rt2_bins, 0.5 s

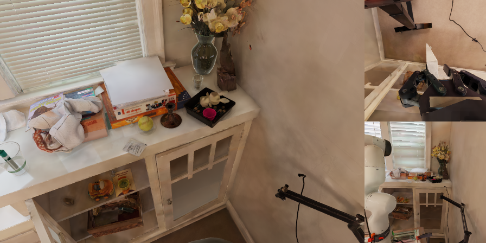R 383 213 -131, 2 -1 -100, 10 100 -1, 53. Camera 150 3 749, 54 -43 -72, -62 -79 0

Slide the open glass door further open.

0 128 136 128 128 129 125 102
